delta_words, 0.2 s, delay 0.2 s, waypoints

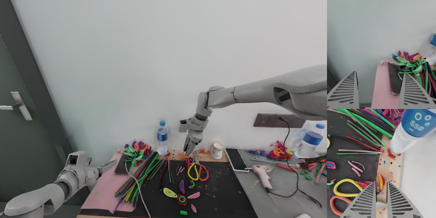R 134 564 563, -21 98 3, -9 -5 99, 28. L -293 518 458, 8 47 88, 100 0 -9, 118. Base. Camera 615, 0 46 89, 100 0 0

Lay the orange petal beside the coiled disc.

R left 2 away 1 tipaway 0 open 1 L right 0 tipaway 0 open 1 B500500499
